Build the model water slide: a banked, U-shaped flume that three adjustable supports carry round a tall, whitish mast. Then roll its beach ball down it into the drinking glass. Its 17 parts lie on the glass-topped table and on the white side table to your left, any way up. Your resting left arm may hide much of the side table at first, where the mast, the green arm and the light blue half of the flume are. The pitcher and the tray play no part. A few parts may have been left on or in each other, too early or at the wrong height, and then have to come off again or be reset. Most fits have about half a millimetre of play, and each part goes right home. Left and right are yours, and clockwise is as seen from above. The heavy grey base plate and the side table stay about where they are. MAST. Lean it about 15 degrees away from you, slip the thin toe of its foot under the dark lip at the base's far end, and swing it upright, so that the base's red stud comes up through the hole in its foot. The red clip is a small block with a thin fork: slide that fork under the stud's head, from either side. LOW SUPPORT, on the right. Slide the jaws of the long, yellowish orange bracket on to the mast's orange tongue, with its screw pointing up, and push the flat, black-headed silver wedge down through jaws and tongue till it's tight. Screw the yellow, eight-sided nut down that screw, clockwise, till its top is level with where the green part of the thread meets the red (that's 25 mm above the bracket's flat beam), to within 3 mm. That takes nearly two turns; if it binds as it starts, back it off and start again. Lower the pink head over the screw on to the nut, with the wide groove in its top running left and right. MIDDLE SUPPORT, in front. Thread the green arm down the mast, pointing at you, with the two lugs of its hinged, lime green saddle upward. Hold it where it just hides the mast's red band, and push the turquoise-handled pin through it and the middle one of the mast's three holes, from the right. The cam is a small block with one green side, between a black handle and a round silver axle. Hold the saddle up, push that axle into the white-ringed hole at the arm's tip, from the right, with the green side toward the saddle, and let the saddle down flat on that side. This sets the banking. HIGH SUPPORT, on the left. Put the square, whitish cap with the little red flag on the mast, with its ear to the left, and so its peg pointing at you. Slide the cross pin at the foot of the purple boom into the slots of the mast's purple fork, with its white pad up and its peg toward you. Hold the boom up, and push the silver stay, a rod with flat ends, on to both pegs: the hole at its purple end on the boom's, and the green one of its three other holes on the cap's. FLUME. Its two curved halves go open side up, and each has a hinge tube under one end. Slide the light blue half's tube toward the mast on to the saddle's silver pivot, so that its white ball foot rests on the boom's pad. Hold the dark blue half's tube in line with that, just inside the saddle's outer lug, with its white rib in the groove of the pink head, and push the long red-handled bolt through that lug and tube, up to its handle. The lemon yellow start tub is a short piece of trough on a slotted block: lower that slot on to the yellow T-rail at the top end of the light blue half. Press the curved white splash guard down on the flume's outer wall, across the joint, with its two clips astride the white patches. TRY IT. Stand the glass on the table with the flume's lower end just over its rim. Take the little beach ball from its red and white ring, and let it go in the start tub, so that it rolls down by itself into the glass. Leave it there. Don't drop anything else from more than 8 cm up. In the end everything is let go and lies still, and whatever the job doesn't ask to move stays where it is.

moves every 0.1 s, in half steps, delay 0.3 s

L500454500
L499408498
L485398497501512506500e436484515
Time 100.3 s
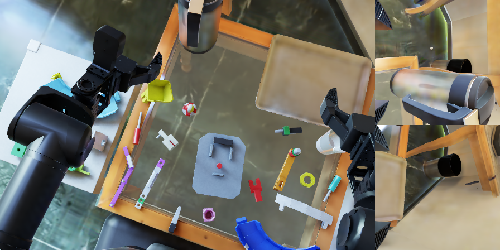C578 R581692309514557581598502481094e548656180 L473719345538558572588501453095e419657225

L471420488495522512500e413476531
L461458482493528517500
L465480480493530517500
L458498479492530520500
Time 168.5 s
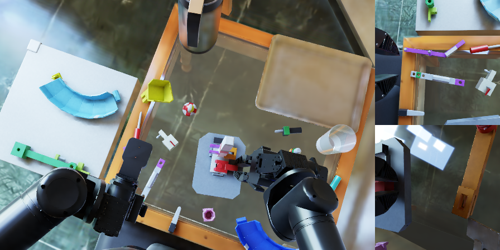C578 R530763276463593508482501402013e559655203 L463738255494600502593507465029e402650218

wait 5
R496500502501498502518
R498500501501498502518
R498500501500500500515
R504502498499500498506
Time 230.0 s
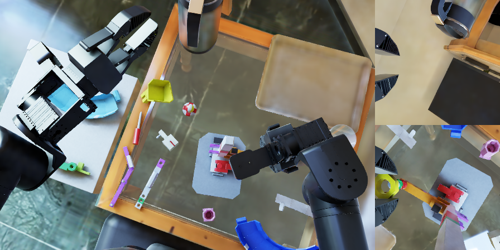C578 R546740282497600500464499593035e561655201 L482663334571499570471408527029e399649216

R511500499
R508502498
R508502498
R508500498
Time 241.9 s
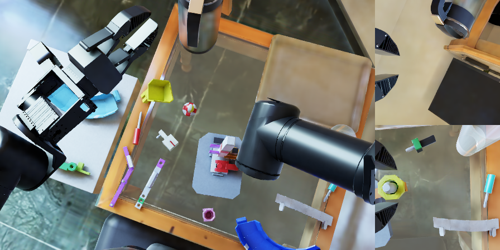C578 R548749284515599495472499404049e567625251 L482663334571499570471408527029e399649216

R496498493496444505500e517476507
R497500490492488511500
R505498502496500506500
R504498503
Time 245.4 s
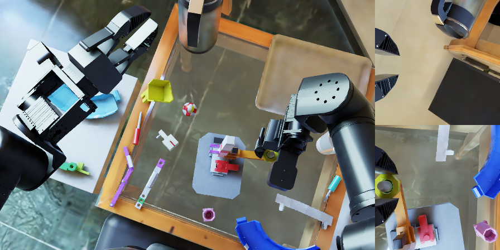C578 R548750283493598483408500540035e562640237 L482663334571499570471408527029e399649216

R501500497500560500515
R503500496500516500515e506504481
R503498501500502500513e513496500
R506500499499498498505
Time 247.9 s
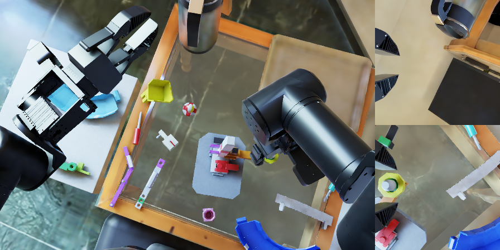C578 R548751283507599485418497443049e560632248 L482663334571499570471408527029e399649216

R504500491499482498460
R502500499500498500462
R503500501500500500466
R502500499500500500466
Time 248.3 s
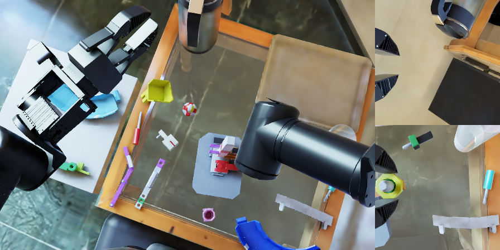C578 R548751283514599492462498408037e566627249 L482663334571499570471408527029e399649216

R502500499500500500466
R502500499499544498490
R502500499499590498490
R500502500496606497490
R500502500497608499490
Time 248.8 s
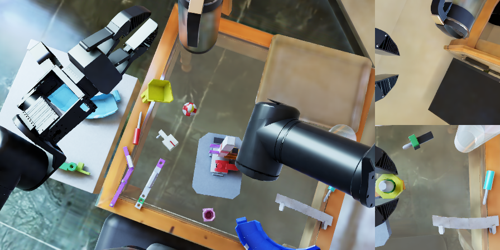C578 R548751283514599491456498410035e565628249 L482663334571499570471408527029e399649216

R500502500499608498490
R499502498497608499490
R499502498497608499490
R499502498498608501490
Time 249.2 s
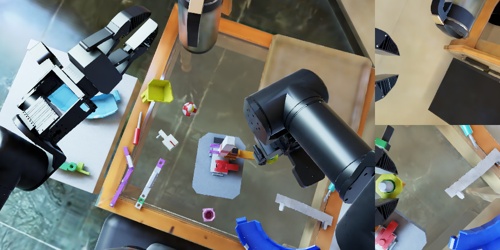C578 R548751283505598483407498463035e559633247 L482663334571499570471408527029e399649216

R500504496499608503490
R498504496499608503490
R498504496499608503490
R498504496500606500490
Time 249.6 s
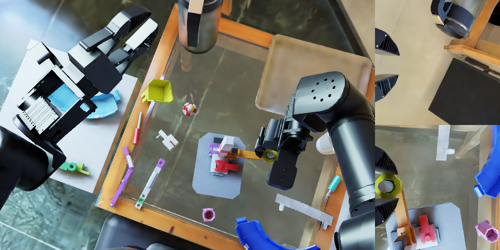C578 R548751283493598483408500540035e562638239 L482663334571499570471408527029e399649216

R498502496500606500490e467544391
R498500496500606500490e455532408
R498500496499602498490
R499500498497606499490
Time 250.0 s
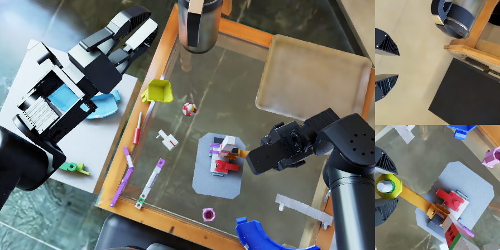C578 R549752283482598493465501594035e560652215 L482663334571499570471408527029e399649216

R499500498500562500515
R499500498501516502515e497502490
R498498501501502502513e513500498
R501498502502500499506
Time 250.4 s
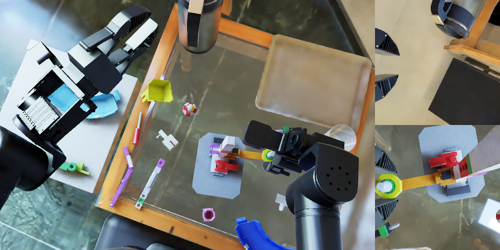C578 R548752283483598504534502594036e549657202 L482663334571499570471408527029e399649216

R496498502
hold
hold
hold
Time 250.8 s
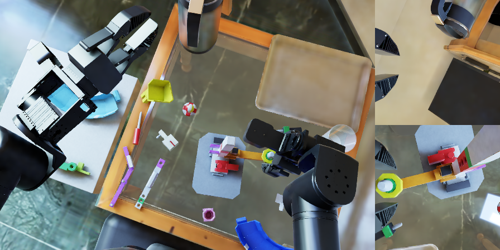C578 R549752283482598506538501592049e548657201 L482663334571499570471408527029e399649216

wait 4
R498500501500464500500
R500500500501428502500
R513500500502416499500
R513502500501416497500e582468563
R510502502501416497500e570462579
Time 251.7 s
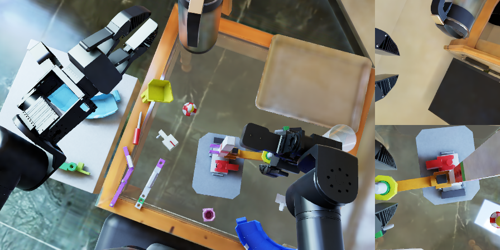C578 R547752283480598503520501598049e552656202 L482663334571499570471408527029e399649216

R516500501501414497500
R510498502499414498500
R514500502501416497500
R507498505502416499500
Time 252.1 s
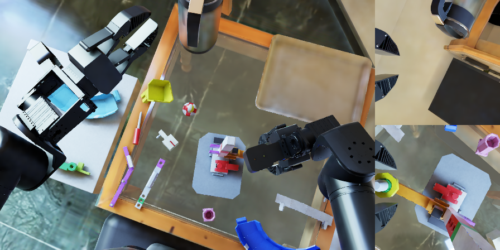C578 R547752282481598493459499591049e566650215 L482663334571499570471408527029e399649216

R504496503499416498500
R505494504498452496460
R507494505500488496460
R505502497499500498461
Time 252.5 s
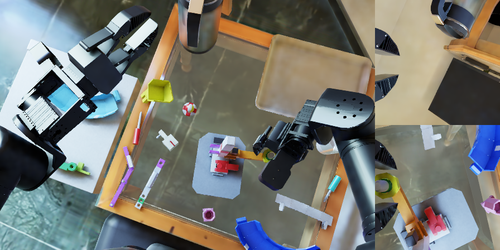C578 R548752282489598483409497542049e567640236 L482663334571499570471408527029e399649216

R500500500500500500466
R498500501500498500466
R500500500500498500466
R500500500499544498490
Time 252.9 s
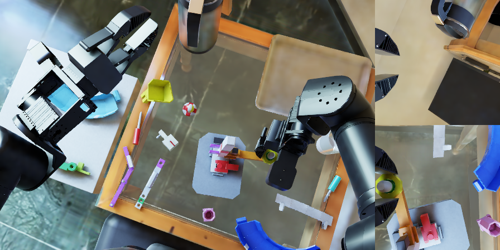C578 R548752283491598483407498538035e564636242 L482663334571499570471408527029e399649216

R498500501499590498490
R499504494500608504490
R498502496499606503490
R498502496500604500490
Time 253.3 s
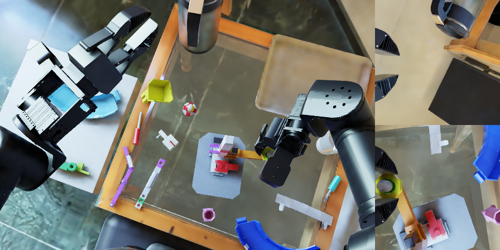C578 R548752283490598484417501556035e565640235 L482663334571499570471408527029e399649216

R498502496500604500490
R499502498500606500490e449530423
R499502498500606500490e439522443
R499500498502558499515
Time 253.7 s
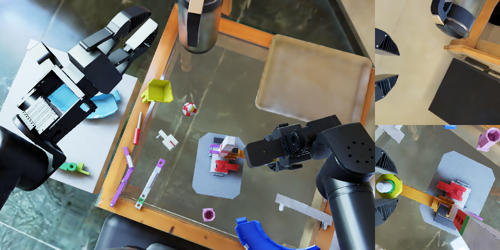C578 R549752283482598495482501598035e564652211 L482663334571499570471408527029e399649216

R499500498502514499515
R500500500500500500513
R499500503500500500506
hold
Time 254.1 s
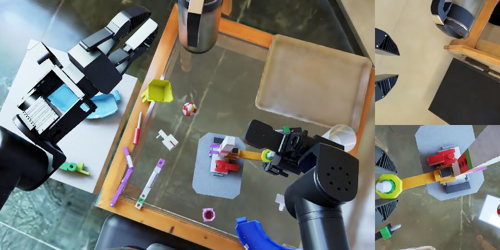C578 R548752282482598505537502593040e555656201 L482663334571499570471408527029e399649216

hold
hold
hold
hold
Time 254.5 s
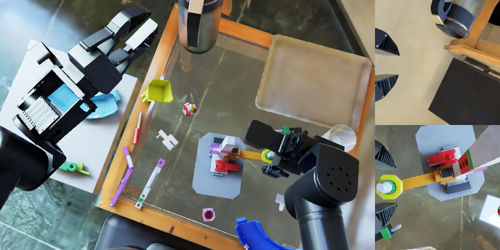C578 R548753282482598505537502593049e557655202 L482663334571499570471408527029e399649216

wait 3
R500500500500456500500
R500500500501410502500
R521502498501396497500
R521502498501396497500
R515502499502396499500
R521502498501398497500
R521500498500398496500
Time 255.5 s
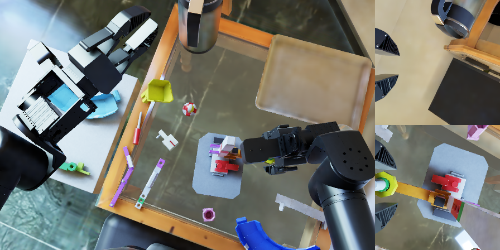C578 R546752283480598495475500597049e566651213 L482663334571499570471408527029e399649216

R508496503501396497500
R510494502499442498460
R513494503498486496460
R505502497500500500460
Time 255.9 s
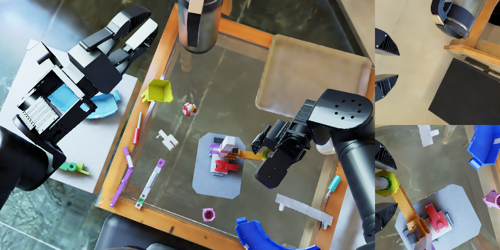C578 R547753283488598485414497551049e567640235 L482663334571499570471408527029e399649216

R502500499500500500463
R502500499500500500463
R502500499500500500463
R502500499499540498490
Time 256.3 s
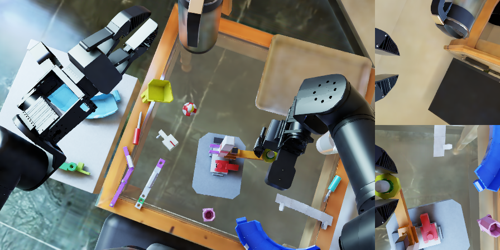C578 R548753283492598483407499537038e563636243 L482663334571499570471408527029e399649216

R502502499497578499490
R501504497499592503490
R501502497500590500490
R501502497500590500490
R501500497500590500490
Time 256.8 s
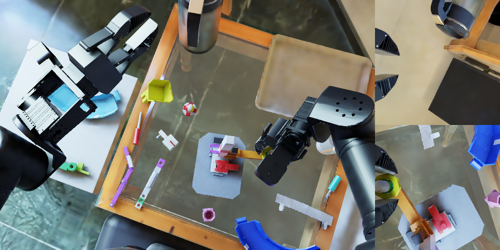C578 R548753283487598485426500568038e567642232 L482663334571499570471408527029e399649216

R500500496500590500490
R500500496499590498490e463526433
R502500495499552498514e481512467
R501500497500510500512
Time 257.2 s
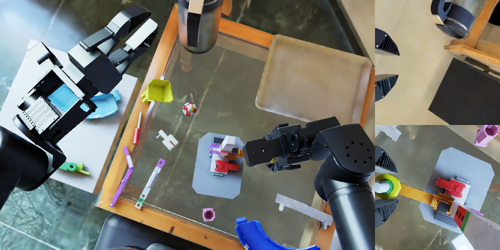C578 R548753283481598496485501599038e567651212 L482663334571499570471408527029e399649216

R503500501500500500511
hold
hold
hold
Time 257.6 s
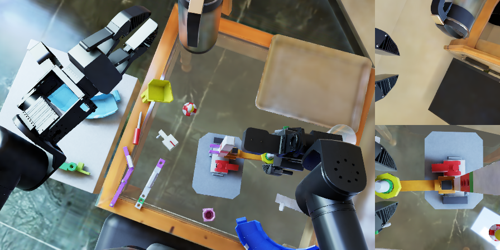C578 R548753283481598502515501599046e563654204 L482663334571499570471408527029e399649216

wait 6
R500472500
R500442500
R499444503499490498500
R492458502498480496500
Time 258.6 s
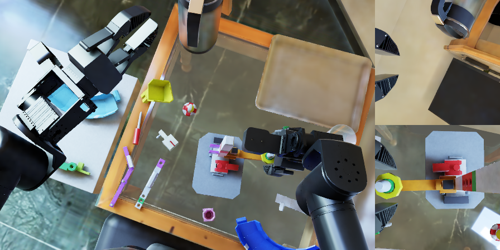C578 R548752283481598501515502599049e563654204 L482663334571499570471408527029e399649216

R483478502498470496500
R480496501495464496500
R482508487491462496500e520488535
R482510478490464498500e520488530
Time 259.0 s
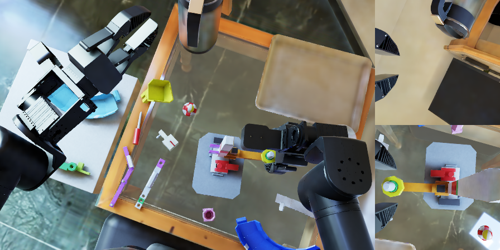C578 R546742283482598498506503600049e565653203 L482663334571499570471408527029e399649216

R483516455487466500500
R480520439484466504500
R478524430485470506500
R477522433488474506500
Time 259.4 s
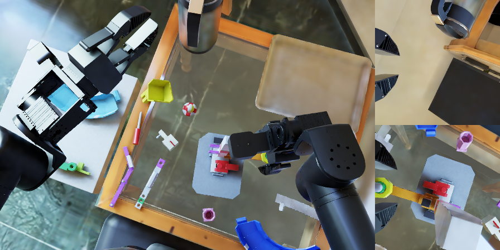C578 R541743280485598488479508597049e568651209 L482663334571499570471408527029e399649216

R479518441491478505500
R472520445496478505500
R461522446499474507500
R462518452501476506500
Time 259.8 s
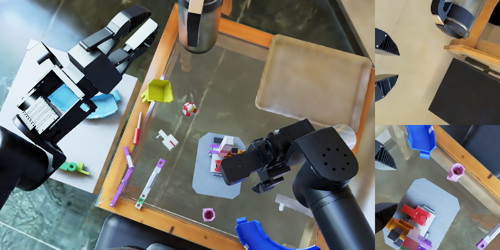C578 R535747268484596476459515590049e569651209 L482663334571499570471408527029e399649216

R460518458505478506500
R456518462508478507500
R458516463507480505500
R477508478504488503500
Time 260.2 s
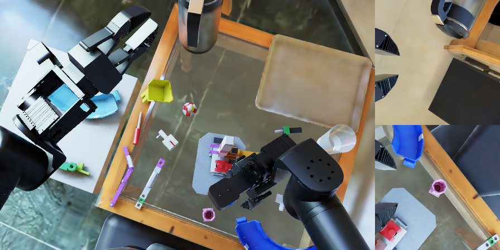C578 R527750259484595474444513582049e568652207 L482663334571499570471408527029e399649216

R481506481502490504500
R480508483505490504500
R479508481505490504500
R484506481504490503500
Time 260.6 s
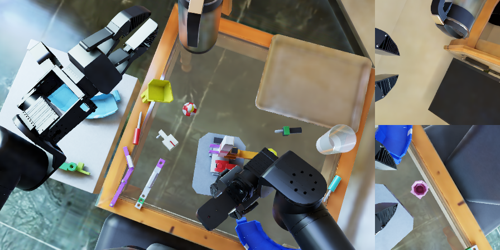C578 R520753254484596477434507575049e567652205 L482663334571499570471408527029e399649216

R488506486503492501500
R489506488503494501500
R489504488502494504500
R486504487502494504500
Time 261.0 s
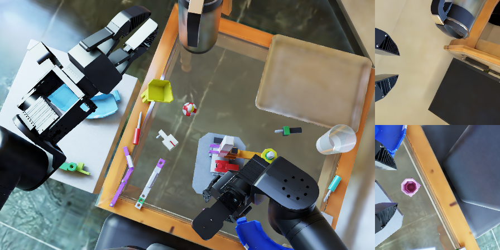C578 R516754252483596479429503571049e567653204 L482663334571499570471408527029e399649216

R489506488503494501500
R493504490
R496502493
R498500496
